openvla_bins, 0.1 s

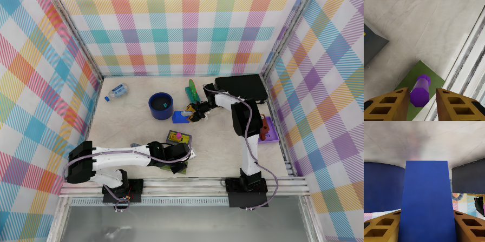R 33 -32 1038, -83 40 39, 18 85 -49, 40. L 0 200 876, 38 29 88, 46 77 -45, 27. Camera 967, -1 -50 -87

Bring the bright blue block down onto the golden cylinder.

128 126 125 140 129 123 0 129 120 119 125 129 124 77
